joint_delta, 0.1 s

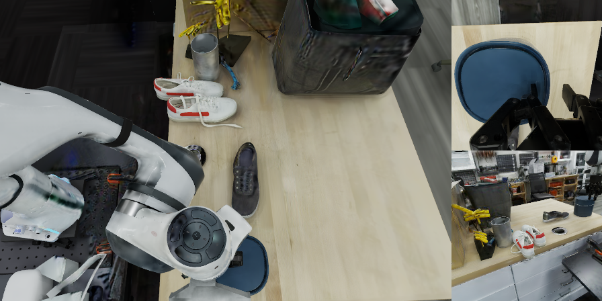R joints -1 3 -22 -139 2 141 -112, 444 -189 148, 0 0 -100, -100 5 0, 41. Camera 481 -261 845, 2 46 -89, 100 -6 -1

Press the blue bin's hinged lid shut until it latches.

R500486499503493489510499
